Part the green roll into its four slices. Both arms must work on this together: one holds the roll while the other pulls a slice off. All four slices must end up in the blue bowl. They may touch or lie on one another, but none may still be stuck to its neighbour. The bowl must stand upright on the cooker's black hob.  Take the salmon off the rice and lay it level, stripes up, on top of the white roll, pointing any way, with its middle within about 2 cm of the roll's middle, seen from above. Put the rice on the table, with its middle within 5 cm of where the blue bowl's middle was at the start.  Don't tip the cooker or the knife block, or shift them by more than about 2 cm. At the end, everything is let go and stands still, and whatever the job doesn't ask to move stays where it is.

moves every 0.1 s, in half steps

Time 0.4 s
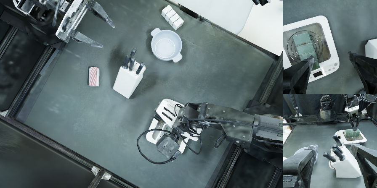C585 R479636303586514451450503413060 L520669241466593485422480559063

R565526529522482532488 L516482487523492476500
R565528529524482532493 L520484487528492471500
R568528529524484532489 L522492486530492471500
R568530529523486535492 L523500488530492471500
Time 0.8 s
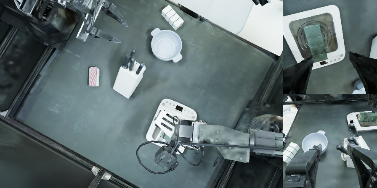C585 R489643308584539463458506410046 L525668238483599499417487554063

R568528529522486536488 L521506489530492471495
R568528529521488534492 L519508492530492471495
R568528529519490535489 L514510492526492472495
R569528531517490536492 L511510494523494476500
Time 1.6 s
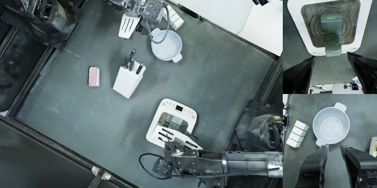C585 R511661318553584488463510408020 L533673236514596524412501547057

R569528531512496539500 L491492500
R566528530512496539500 L491492500
R563526529509496538500 L490492498
R559522525507498535500 L490492498
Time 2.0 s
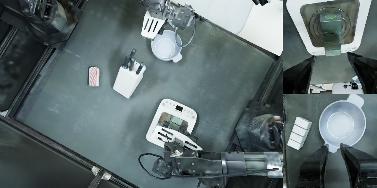C585 R520669322531595495461508408020 L532673236514596525412501547057

R545510521503498523500 L495494498
R539506518502498517500 L497496499
R534500513501498515500 L497496499
R532498512500498513500 L497498499
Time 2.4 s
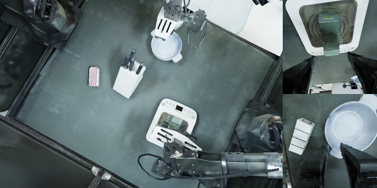C585 R526676325513599498460503409020 L531673236513596525412500547057

R526494511500498509500
R522486511500498504500
R518486508499498503500
R517486507499500503500
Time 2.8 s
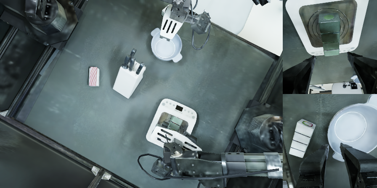C585 R528679326505600499459501409020 L531673236513596525412500547057

R517488507499500503500
R517488507499498503500
R517486507499498503500
R514480506
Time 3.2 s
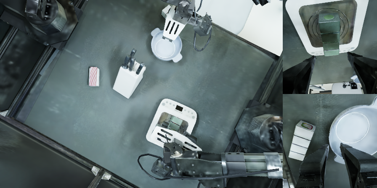C585 R529682327500600500459499409020 L531673236513596525412500547057

R514474504
R512470505499498494500
R511472503498498492500
R511470503498498492500
R511472503498498492500
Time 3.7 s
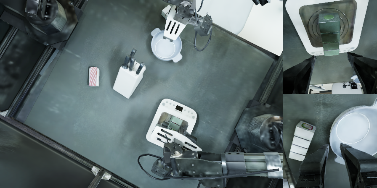C585 R529682327499600499459499409020 L531673236513596525412500547057

R512472505499498494500
R508474502499500494500
R504480500
R504488498
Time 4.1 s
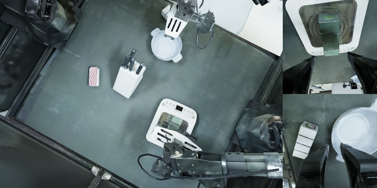C585 R530679327502600499459500409020 L531673236513596525412500547057

hold
hold
hold
R502512499 L500510500
R503526501 L499520503
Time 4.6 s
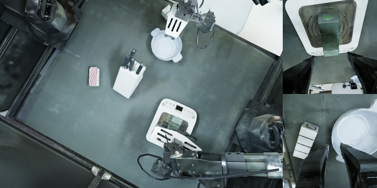C585 R531678327503600499459500409020 L531673236512596525411499547057

R500542500 L499536503
R496556502 L504550503
R489562501501500506500 L506554503
R488560502502500508500 L507550505
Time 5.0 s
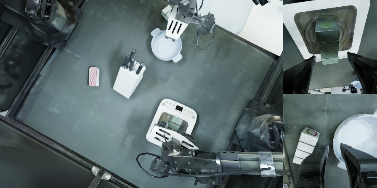C585 R533683327506600498459501409020 L530679236511596525411498546057

R488546502502498508500 L507544505
R487536500499500507500 L508540502
R485530501499498507500 L509530504
R485528501502498508500 L509520504
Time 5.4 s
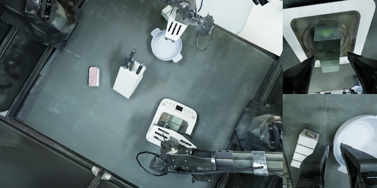C585 R533685327506600498459501409020 L530683236511596525411498546057

R486526503502500508500 L511514503
R487524500501500506500 L511512503
R489518501501500506481 L511512503500500496465
R492514502500500504481 L506508503501500497465
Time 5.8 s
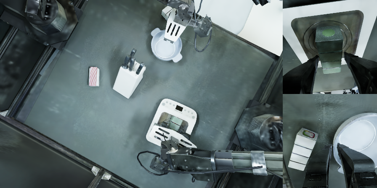C585 R531687327503600499459500409006 L530684236512596525411499546040

R496508500499500503493 L505506502499500498478
R497504499 L504504503500500500486
R498504501 L502504504500500500486
R496506502 L501504502500500500486
R498504501 L501504502
R498504501 L501504502
R502498499 L501490502
R509490500 L501476502
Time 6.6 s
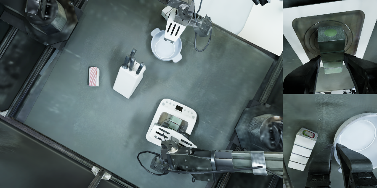C585 R531687327503600498459499409004 L531684236513596525411500546037

R521488498 L501454502
R528488494 L496438502
R528488494 L489442501
R536488494 L488448499499500507490
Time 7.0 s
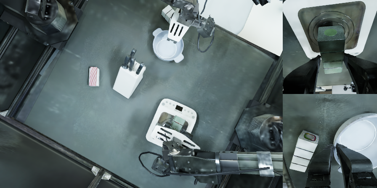C585 R534687327500600498459499409004 L532678236515595526411502546037

R541490492 L488454499
R539488493 L488456499498500505490
R536490492 L488466499498500505490
R533492494 L488474499498500505490
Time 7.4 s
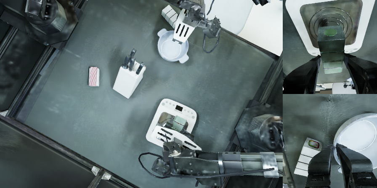C585 R538687327500600498459499409004 L532675236516595526412502547037

R530492493 L488478499499498507490
R526492493 L487480500499498507490
R522498495 L488480499499500507490
R520502494 L488482499499500507490
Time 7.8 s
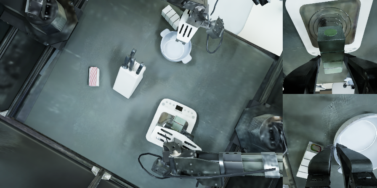C585 R541687326500600498459499409004 L532674236515596526412501547037

R520506494 L491484500
R517504493 L496490500
R513504495 L497494499
R509504495501500497518
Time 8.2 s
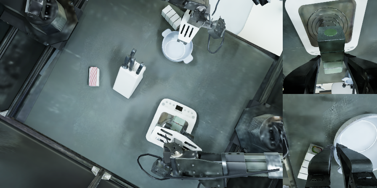C585 R542688326501600498459499409006 L531672236513596525412499547037

R509504495501500497518
R509498495500500496513
R510488493
R508486494
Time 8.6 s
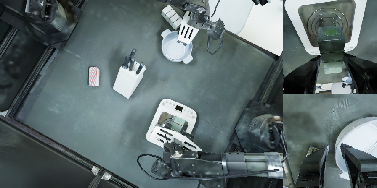C585 R543690326501600499459499409021 L531672236512596525412499547037

R504486495
R504488498
R504488498
R504488498
R504488498
R501492497
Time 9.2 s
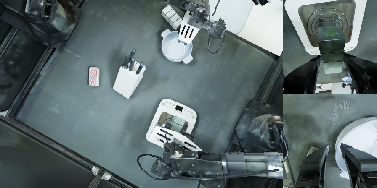C585 R543689326502600499460499409021 L531672236512596525412499547037

R501496497
hold
hold
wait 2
R501482502 L502492508499506507490
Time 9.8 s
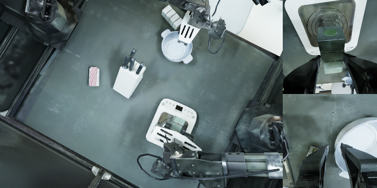C585 R543688326502600499459499409021 L531672236512596525412499547037

R501464502 L505484518500512516490
R500444500506498490500 L509480534499522523490
R499436503511498478500 L516484546499528528490
R495450498514498467500 L517490552497532529490
